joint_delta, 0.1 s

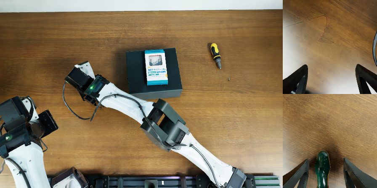R joints 56 154 132 -40 16 26, 387 241 15, 48 23 -84, 44 -90 1, 49. L joints 31 56 42 -52 -1 -1, 193 369 141, 34 21 -92, 53 -85 0, 69. Camera 23 36 903, 34 0 -94, -1 -100 0

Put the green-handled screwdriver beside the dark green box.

R501506502495496502495
